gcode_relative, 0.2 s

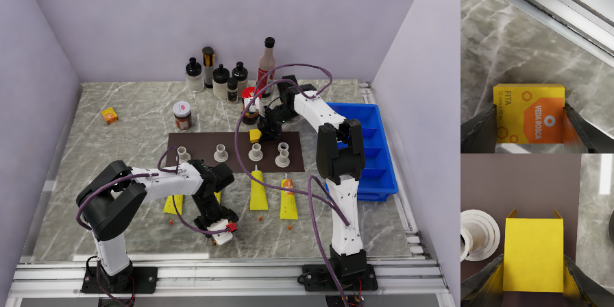R 463 -106 51, 1 71 -70, 100 3 4, 42. L 120 25 29, -57 -37 -74, -53 85 -2, 51. Camera -181 1 957, 53 -1 -85, -1 -100 0

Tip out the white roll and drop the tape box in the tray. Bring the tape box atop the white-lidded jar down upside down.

T1 G91 G1 X-0.2 Y0.8 Z0.4 A0.0 B0.0 C0.0 S0.0
T2 G91 G1 X-1.1 Y0.1 Z0.1 A0.2 B0.1 C-0.2 S8.8
